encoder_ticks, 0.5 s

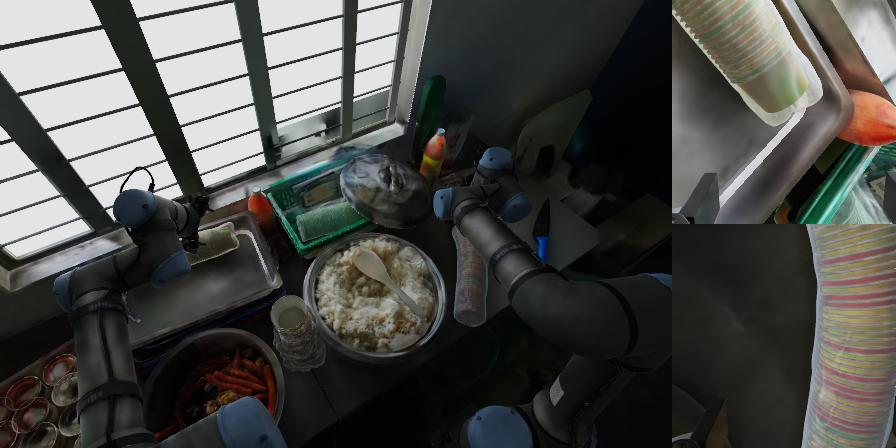R joints -114 -103 -97 -71 91 15, 459 -647 195, -1 2 -100, -64 -77 -1, 88. L joints -92 -119 -66 -61 71 -53, 780 52 341, 38 -35 -85, 61 -60 52, 87. Camera 71 68 1129, 53 -32 -78, -52 -85 0
754,874,948,1237,3081,2223,88,999,699,1299,1353,2852,1448,87

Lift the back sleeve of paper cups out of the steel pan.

754,874,948,1237,3081,2223,88,1005,633,1176,1669,3008,1157,88
